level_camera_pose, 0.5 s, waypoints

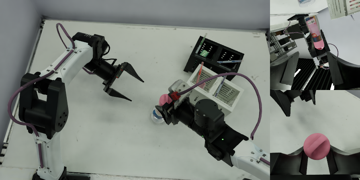R 101 682 255, -66 35 67, 71 0 70, 40. L 2 661 298, 80 48 -36, 54 -31 79, 71. Camera 845, 1 91 41, 100 -1 0
R525670314434535567571500570040 L501665325580548464554469579071

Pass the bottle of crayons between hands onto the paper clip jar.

R525670315435535568572500569000 L500666325579549464554471579071
